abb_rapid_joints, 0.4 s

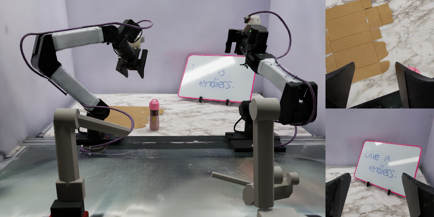R joints 12 12 29 3 9 -1, 221 -284 357, 95 5 32, 7 -100 -4, 87. L joints -55 47 54 -49 -28 -22, 189 162 234, 76 -27 -59, -33 -94 0, 69. Camera -1078 50 461, 96 -1 -29, -1 -100 0
T_ROB_R: MoveAbsJ [12.5,12.4,28.9,3.3,9.0,-1.3], vmax, fine, tool0;
T_ROB_R: g_MoveTo 86.6;
T_ROB_L: MoveAbsJ [-55.3,46.9,54.3,-48.6,-27.6,-22.3], vmax, fine, tool0;
T_ROB_L: g_MoveTo 68.6;

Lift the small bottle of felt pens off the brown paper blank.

T_ROB_L: MoveAbsJ [-63.1,63.5,64.6,-63.7,-20.3,-32.9], vmax, fine, tool0;
T_ROB_L: g_MoveTo 67.6;
